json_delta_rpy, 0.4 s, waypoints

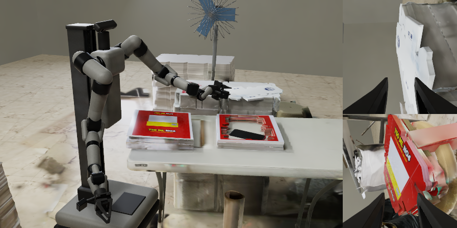R 276 -559 -189, 63 -68 -38, -27 26 -93, 40. L 584 333 137, 69 70 -17, -13 -11 -99, 33. Camera 947 -1660 726, -32 88 -34, 94 34 0

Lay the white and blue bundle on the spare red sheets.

{"left": {"position": {"x": -11.4, "y": 15.1, "z": -34.1}, "rotation": {"roll": 2.2, "pitch": -3.3, "yaw": -3.9}, "grip": 0.35}}
